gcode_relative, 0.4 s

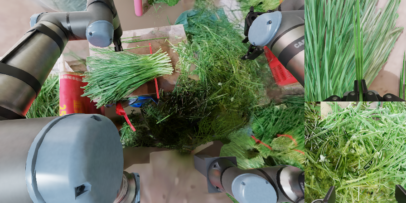R 577 -393 181, 0 0 -100, 97 -23 0, 87. L 642 194 116, 0 -3 -100, 99 12 0, 7. Camera 222 60 738, 22 -3 -98, -3 -100 2

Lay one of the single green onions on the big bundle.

T1 G91 G1 X0.0 Y0.0 Z0.0 A0.0 B0.0 C0.0 S87.6
T2 G91 G1 X-46.4 Y-13.3 Z-23.7 A-0.6 B0.2 C-0.6 S6.4
